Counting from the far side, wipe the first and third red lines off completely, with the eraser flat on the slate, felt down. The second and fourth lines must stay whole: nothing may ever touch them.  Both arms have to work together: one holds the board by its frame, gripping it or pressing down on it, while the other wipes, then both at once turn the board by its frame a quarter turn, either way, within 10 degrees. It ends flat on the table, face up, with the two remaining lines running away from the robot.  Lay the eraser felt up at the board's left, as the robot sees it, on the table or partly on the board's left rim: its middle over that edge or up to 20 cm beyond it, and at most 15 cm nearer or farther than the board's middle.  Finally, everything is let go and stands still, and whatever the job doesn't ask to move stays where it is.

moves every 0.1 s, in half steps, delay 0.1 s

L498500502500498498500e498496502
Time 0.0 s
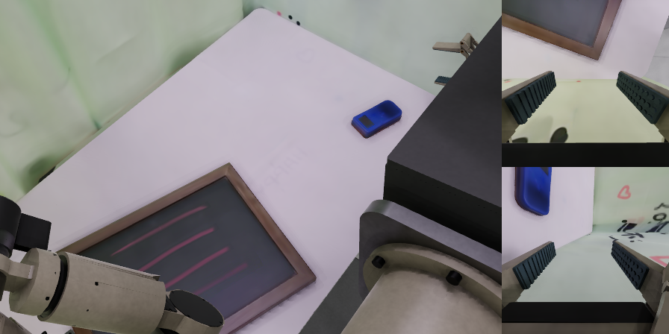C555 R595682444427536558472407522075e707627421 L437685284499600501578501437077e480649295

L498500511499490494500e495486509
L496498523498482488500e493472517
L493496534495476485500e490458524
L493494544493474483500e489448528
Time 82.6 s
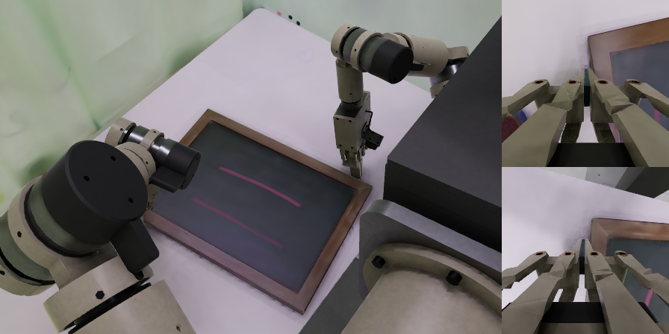C555 R555712391520597485454496411000e593663420 L445711364487598512568500573000e453600299

R506500475494496501500e499498506 L494500527506498501500
R505500479496496499500e496494511 L496502523504498501500
R503500481496496501500 L496500523504498501500
R500498474494494501500 L496500525506498501500
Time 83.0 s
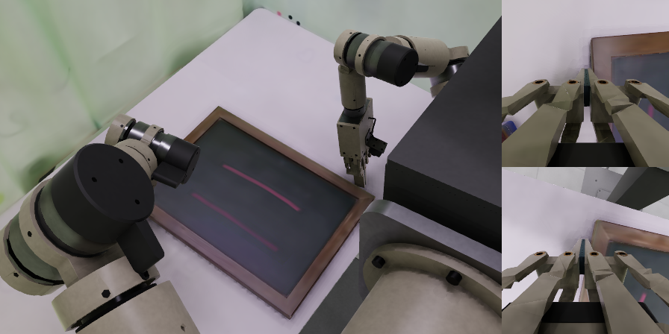C555 R556712386521596481457492410000e593663420 L444711370486598516567497574000e454603300

R501498471494494501500 L496500527508498501500e500520500
R502500473494496501500 L496500527508498501500e500522500
R502500473494496501500 L496500527506496501500
R501500480e497496507 L497500519
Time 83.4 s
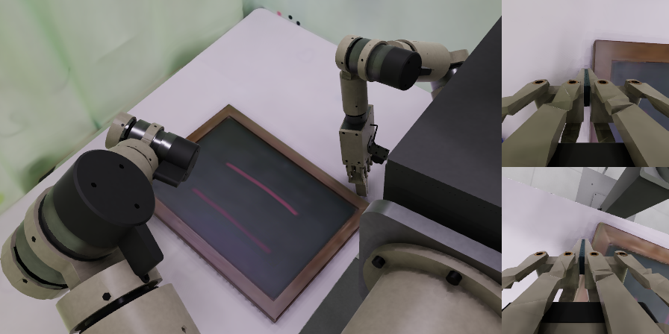C555 R557711380521595478460488409000e593663418 L443711376485596522566493575000e455606301

R499500480496496501500e495494507 L499500518504498501500
R496500478494494503500 L500500526508498501500
R497500472492494503500 L501500528508498501500
R497500470494494503500 L498500527506498501500
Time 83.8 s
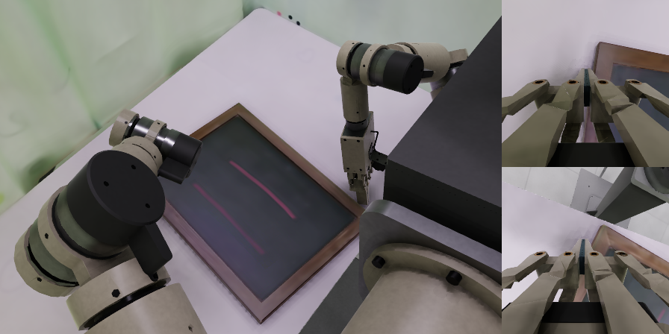C555 R556711375520595475463484408000e593663418 L443711381484595526564490576000e456608302

R497500470494494503500 L498500527508498499500e504522501
R499500480494496501500 L501500518e500518498
R503488495 L498490502
R507478505 L493478495
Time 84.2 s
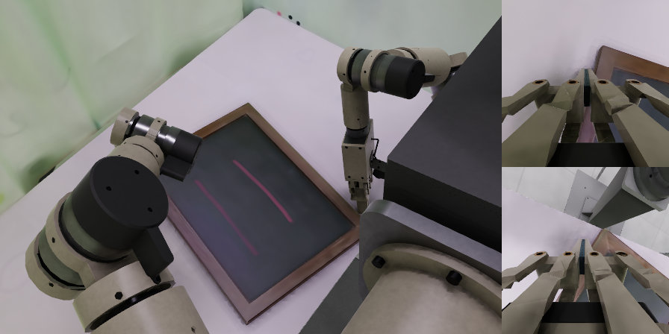C555 R556711370520594472467480408000e592663416 L442711385484594529563487576000e457610302

R507474507 L489474496
R507474507e495492517 L491474495
R507474505e493490519 L491474493
R505482505 L493480495
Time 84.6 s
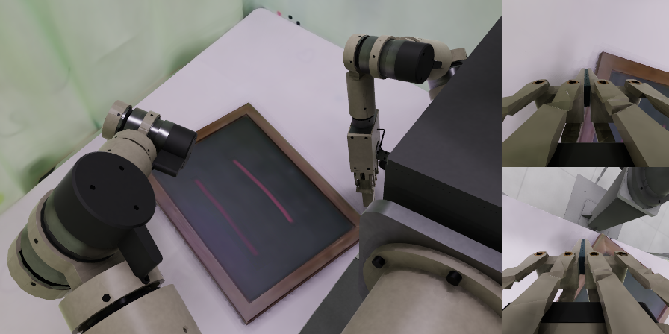C555 R558705372520594472467479408000e591662418 L441706384484594529563487576000e455606301

R502480502500500502540 L498478498500500502540
R500474500500502502540 L500474500500500502540
R498472500500500500540 L498472502500500500540
R498472500500500500540e482482511 L498472500500500500540
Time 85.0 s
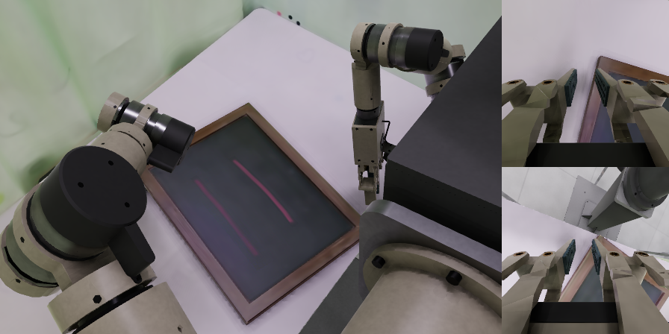C555 R558700372519594472466479408031e590661419 L440701383483594529563487576033e454602300

R498482500500500500537e489484516 L500480500500500500535
R498496502500500500525 L500492500500500500523
R500500500500500500511 L500498500500500500509e505490503
Le505492503
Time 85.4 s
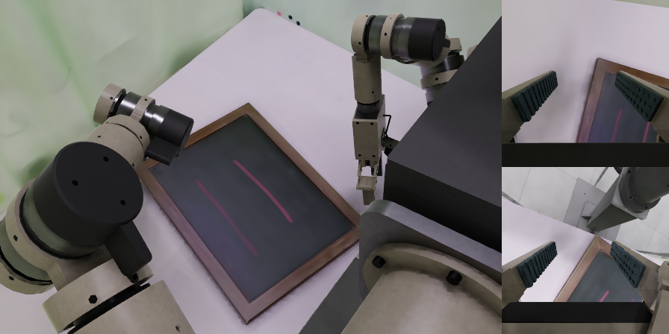C555 R558698372519594472466479408074e588658421 L440697383484594529563487576074e453600300

hold
hold
hold
hold
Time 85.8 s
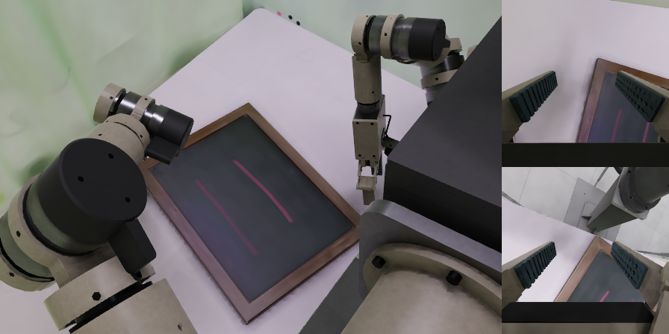C555 R558698372519594472466479408074e588658421 L440697383483594529563487576075e454599300

hold
hold
hold
hold
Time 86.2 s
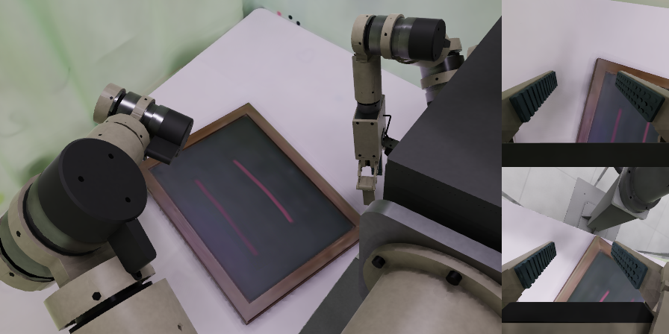C555 R558698372519594472466479408074e588658421 L440697383484594529563487576075e454599300

hold
hold
hold
hold
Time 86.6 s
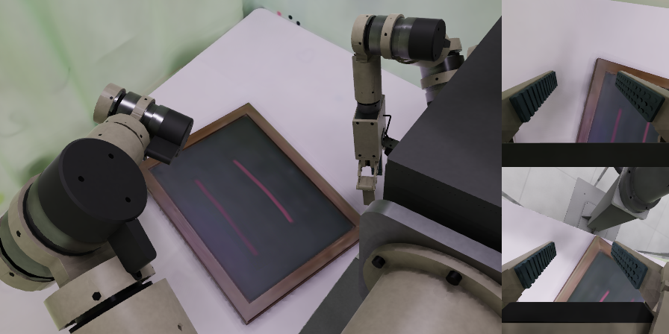C555 R558698372519594472466479408074e588658421 L440697383484594529563487576075e454599300

hold
hold
hold
hold
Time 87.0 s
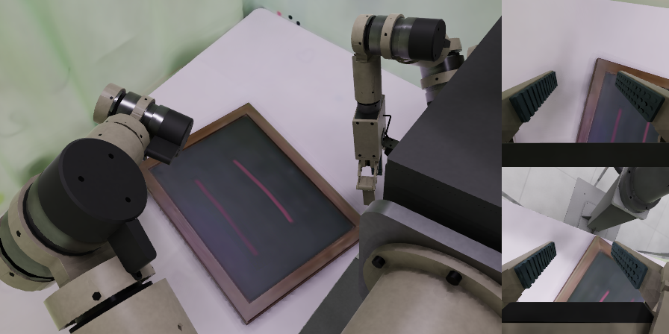C555 R558698372519594472466479408074e588658421 L440697383484594529563487576075e454599300

done
